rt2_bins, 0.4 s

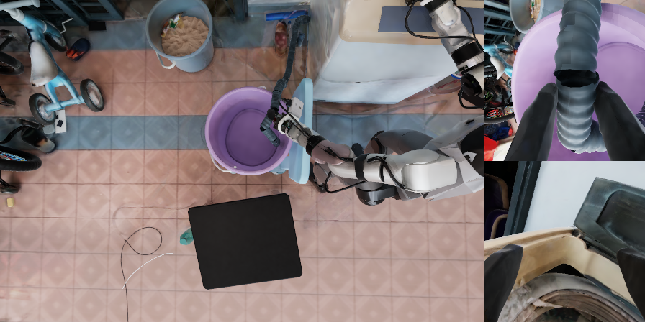R 473 -140 907, 98 13 16, 8 -95 31, 83. L 311 331 646, 63 22 -74, -57 -52 -64, 30. Camera 138 462 1704, 7 3 -100, -42 -91 -6

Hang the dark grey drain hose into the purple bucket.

0 128 128 128 128 128 128 0 128 129 129 128 128 129 254
